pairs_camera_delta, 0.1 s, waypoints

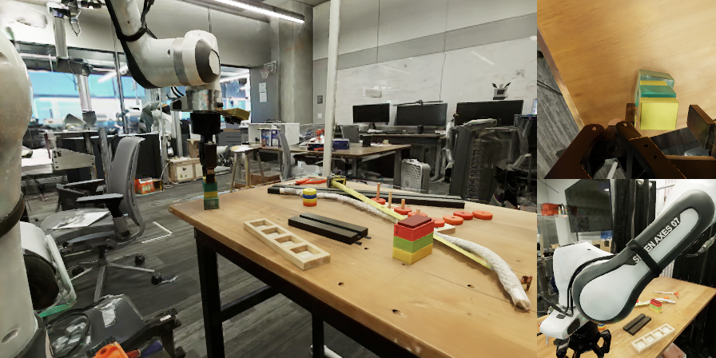R -155 -2 765, 3 98 19, 35 17 -92, 49. Camera 227, -3 -98 -20

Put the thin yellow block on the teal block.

position x=-1 y=-5 z=+2 rotation rx=+0.4 ry=+0.3 rz=+0.1
